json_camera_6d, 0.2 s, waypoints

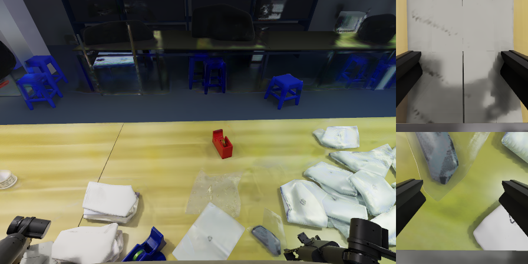R 386 455 745, 0 44 90, 92 -35 17, 75. L -767 554 815, -46 71 54, -13 -65 75, 77. Base. Camera 962, -1 -76 -66
{"right": {"position": [0.386, 0.455, 0.745], "rotation": [-0.387, -0.827, 0.409, 0.922, -0.346, 0.174], "gripper": 0.075}, "left": {"position": [-0.767, 0.554, 0.815], "rotation": [-0.879, -0.271, -0.391, -0.132, -0.651, 0.748], "gripper": 0.077}, "base": [0.000, 0.000, 0.000]}

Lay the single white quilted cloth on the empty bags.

{"right": {"position": [0.386, 0.455, 0.745], "rotation": [-0.388, -0.826, 0.409, 0.921, -0.347, 0.174], "gripper": 0.078}, "left": {"position": [-0.767, 0.557, 0.817], "rotation": [-0.880, -0.271, -0.391, -0.132, -0.650, 0.748], "gripper": 0.077}, "base": [0.000, 0.000, 0.000]}
